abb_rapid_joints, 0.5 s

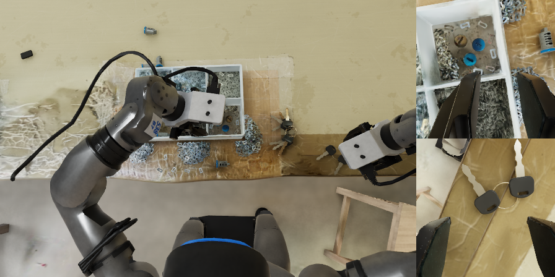R joints -112 -86 126 26 43 -40 81, 241 -264 39, -14 27 -95, 91 41 -2, 55. L joints -105 54 -71 8 -36 43 -77, 294 37 83, -9 -47 -88, -99 16 2, 27. Camera 138 -1 690, 21 5 -98, 0 -100 -5
T_ROB_R: MoveAbsJ [-112.3,-85.7,125.5,25.5,43.3,-39.7,80.5], vmax, fine, tool0;
T_ROB_R: g_MoveTo 54.8;
T_ROB_L: MoveAbsJ [-105.2,53.7,-70.7,7.8,-36.3,42.9,-76.6], vmax, fine, tool0;
T_ROB_L: g_MoveTo 26.9;

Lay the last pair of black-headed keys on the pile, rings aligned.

T_ROB_R: MoveAbsJ [-111.3,-86.0,126.9,20.3,39.4,-37.6,73.8], vmax, fine, tool0;
T_ROB_R: g_MoveTo 32.9;
T_ROB_L: MoveAbsJ [-105.3,53.7,-70.7,7.8,-36.3,43.0,-76.6], vmax, fine, tool0;
T_ROB_L: g_MoveTo 26.2;
